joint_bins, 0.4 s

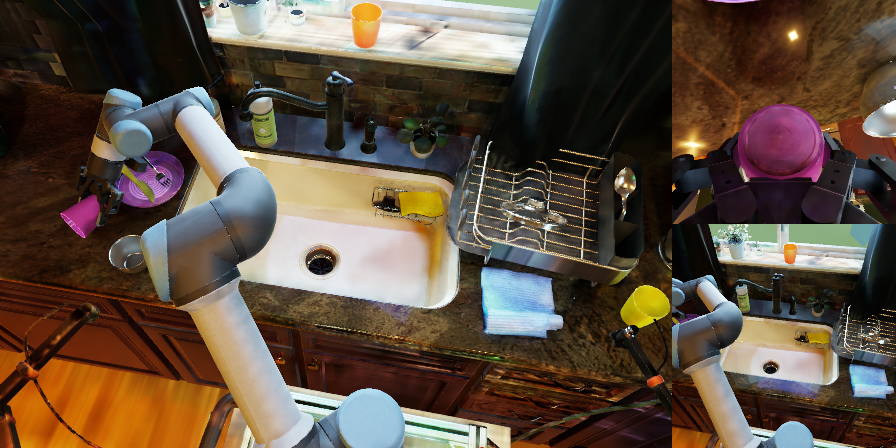R joints -139 -34 46 -82 -51 62, 385 719 88, -61 30 -73, -47 -88 3, 63. Camera -204 27 1118, 54 9 -84, 17 -99 0

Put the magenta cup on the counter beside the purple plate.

131 139 113 134 134 123 70
